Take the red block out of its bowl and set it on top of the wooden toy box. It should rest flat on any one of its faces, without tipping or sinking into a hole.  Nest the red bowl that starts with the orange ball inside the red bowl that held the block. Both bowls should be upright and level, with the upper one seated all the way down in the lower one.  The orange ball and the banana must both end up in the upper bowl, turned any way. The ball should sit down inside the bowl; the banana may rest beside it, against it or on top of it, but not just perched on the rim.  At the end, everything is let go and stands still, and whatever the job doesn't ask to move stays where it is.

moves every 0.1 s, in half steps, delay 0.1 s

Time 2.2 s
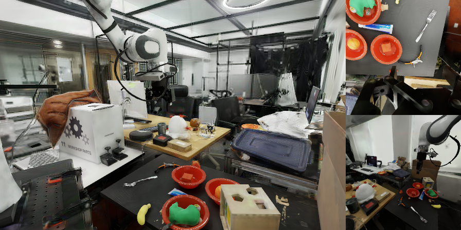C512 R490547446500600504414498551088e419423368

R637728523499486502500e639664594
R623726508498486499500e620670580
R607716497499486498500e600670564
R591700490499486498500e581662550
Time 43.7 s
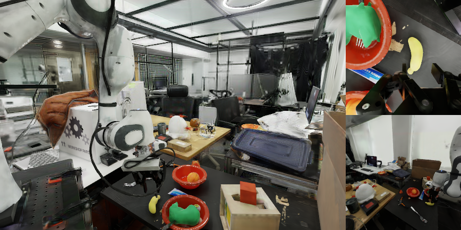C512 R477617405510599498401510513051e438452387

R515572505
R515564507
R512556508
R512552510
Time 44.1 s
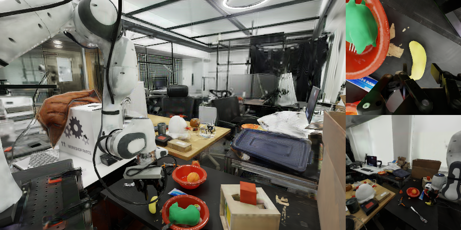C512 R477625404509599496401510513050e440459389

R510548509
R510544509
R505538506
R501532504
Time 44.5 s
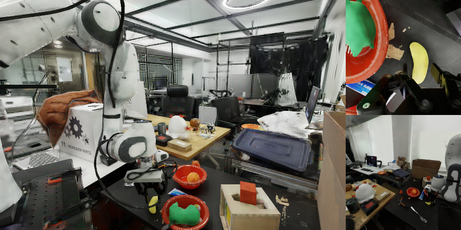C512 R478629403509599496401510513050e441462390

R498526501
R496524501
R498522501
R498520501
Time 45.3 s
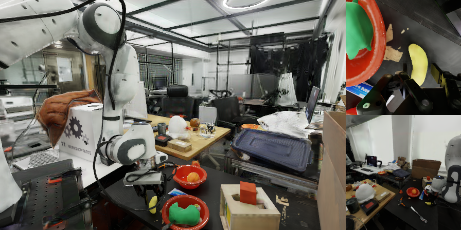C512 R477630403510599496401510513049e442464390

R499518502504502499460
R499514504502500499462
R500510506502500501471
R498510506502500501474
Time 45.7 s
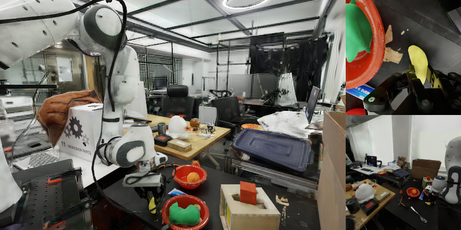C512 R477631403510599498402511514026e442465390

R498510506502500501475
R498510506502500501475
R498510506
R498510506
R498510506
R498510506
R498510506
R498510506
R498510506
R498510506
R498510506
R498510506
R498510506
R498510506
R490484499
R483456495
R497418511499504502490
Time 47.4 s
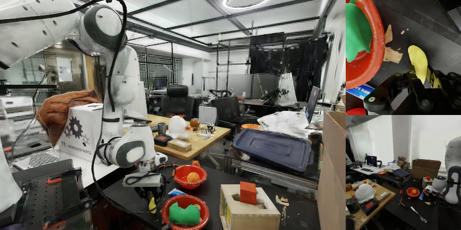C512 R477631403511599498402511514025e442464390

R512382529501508504490
R531376549500512506490
R536384559500514508490
R540412560497514510490
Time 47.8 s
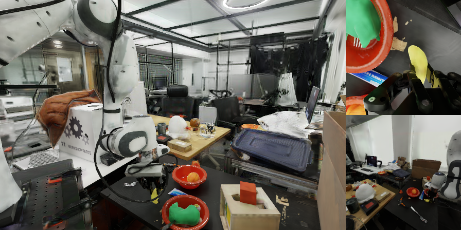C512 R480620408511599500402510518025e440456387

R544442561497516510490
R549468567499516510490
R551484572499516510490
R555492575499516510490
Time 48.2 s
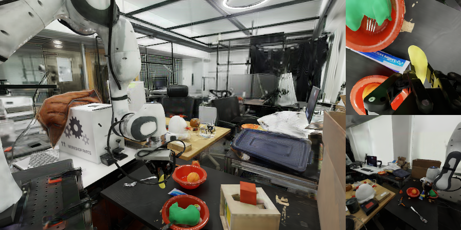C512 R489611418508600499404507526025e439450384

R558500578499516510490
R559506583499516510490
R558510584501516511490
R558510584502516509490
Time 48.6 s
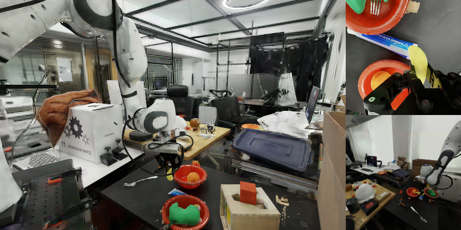C512 R497609427505600499405505532025e441453385

R560510585502514509490
R560520583502514509490
R560530583501512511490
R547530566500510508490
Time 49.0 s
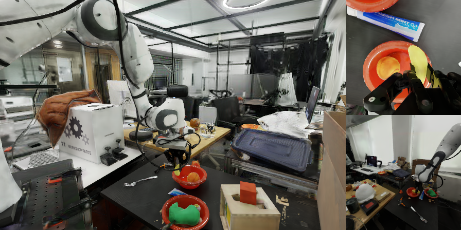C512 R506610438503600500408503538025e443461387

R538544553500506506490
R530550540500504506490
R523552534500502506490
R515536527500502506490
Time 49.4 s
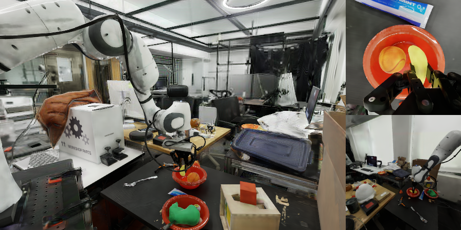C512 R512616443502600499409502541025e446470389

R510532522500502506490
R504524520500502506490
R501522517500500506490
R499520516500500506490
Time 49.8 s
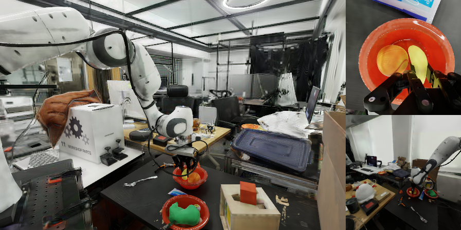C512 R515622444502600499409502541025e447477389

R496512513500500506490
R494504513500500506490
R490498512
R489494509
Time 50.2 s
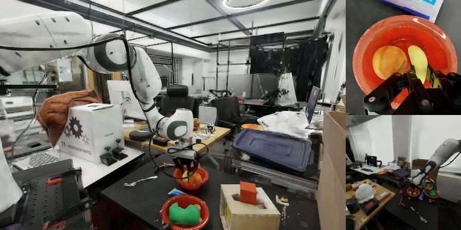C512 R515624444502600499409502541025e447480389

R487494509
R485494508
R484494505
R480494504
R477494501
R477492501
R480492502
R482488505
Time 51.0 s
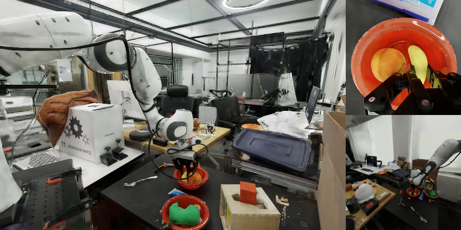C512 R514625444502600499409502541025e447480389

R483488507
R485488508
R485486508
R486486506
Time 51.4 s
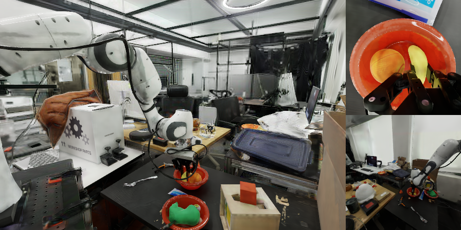C512 R514625444501600499409501542025e447480389

R489486503
R492488498
R495492496
R497496497
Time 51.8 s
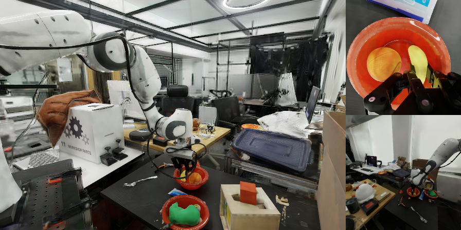C512 R512624445500600500409500542025e447479389

R497500497
hold
hold
hold
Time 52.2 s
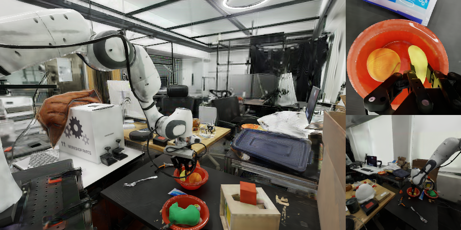C512 R512624444499600500409500541025e447478389

hold
hold
R502500501501500498514
R502500501501500498510
R502500501501500498510
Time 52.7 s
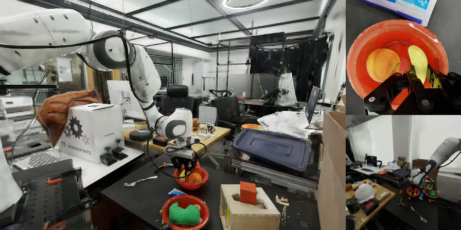C512 R512624444499600499409499541028e447478389

hold
hold
hold
hold
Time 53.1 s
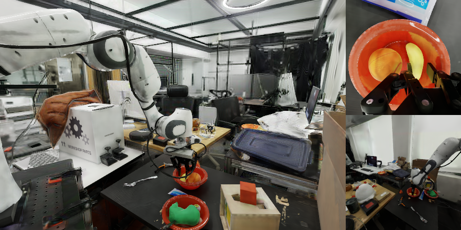C512 R512624444499600499409499541035e447478389

hold
hold
hold
hold
R494480494
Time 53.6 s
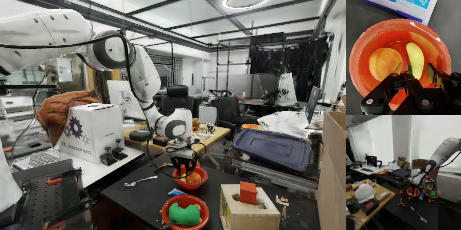C512 R512624444500600500409500541035e447478389

R485458487
R485432487
R486414490
R490392493499500502516
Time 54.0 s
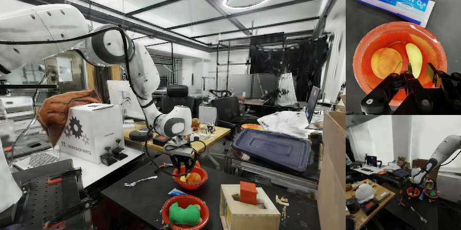C512 R511619444501600500409501541035e446473389

R490380493499500504516
R495390496497500503522
R500404500496500505513
R498438499496500505506
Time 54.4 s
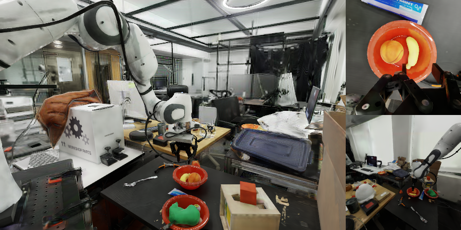C512 R513603445502600501409501541056e444462387

R495470496
R491494495
R492504493
R493504496
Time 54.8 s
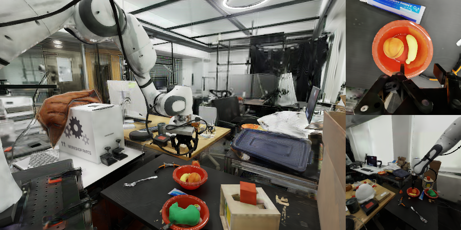C512 R513597445501600501409501541059e442457386

hold
hold
R503500503
R505498506
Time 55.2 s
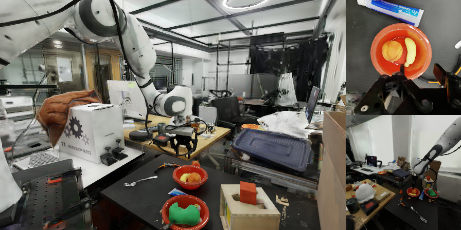C512 R512598444500600499409500541059e442457386

R505498506
R505500506
R503502503
R501502502
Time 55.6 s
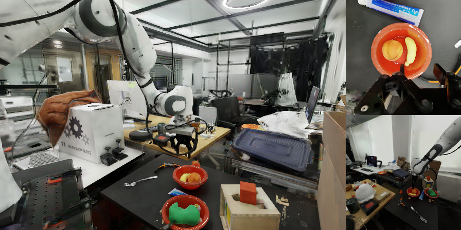C512 R512597444500600499409500541059e442457386

R499504502
R499504502
R499504502
R499504502
R499504502
R499504502
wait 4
